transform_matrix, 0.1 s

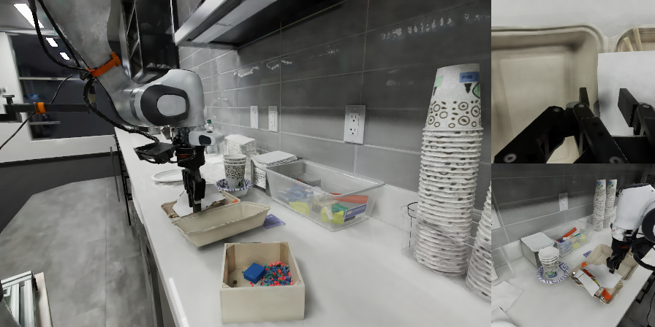R 445 57 70, 0 0 -100, 24 97 0, 37. Camera 124 -522 341, 64 73 -24, 75 -67 -3
matrix: -0.970 0.243 0.001 0.445 0.243 0.970 0.000 0.057 -0.001 0.000 -1.000 0.070; gripper: 0.037

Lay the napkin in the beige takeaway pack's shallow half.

matrix: -0.970 0.242 -0.003 0.442 0.242 0.970 0.004 0.058 0.004 0.003 -1.000 0.151; gripper: 0.036
